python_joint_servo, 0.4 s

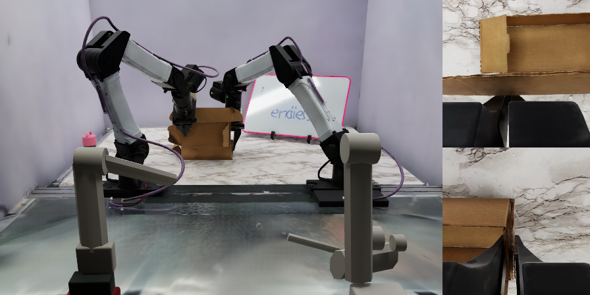R joints 41 132 109 -57 7 42, 341 2 38, 19 3 -98, -2 -100 -3, 8. L joints -41 70 41 -20 -27 -27, 273 163 112, 74 -2 -68, -5 -100 -2, 0. Camera -1078 50 461, 96 -1 -29, -1 -100 0
right.servo_j([0.721, 2.298, 1.896, -0.997, 0.120, 0.735])
right.gripper.move(0.008)
left.servo_j([-0.710, 1.222, 0.719, -0.356, -0.469, -0.463])
left.gripper.move(0.000)

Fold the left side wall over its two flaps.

right.servo_j([0.728, 2.305, 1.893, -1.001, 0.135, 0.703])
right.gripper.move(0.000)
left.servo_j([-0.709, 1.218, 0.723, -0.318, -0.478, -0.465])
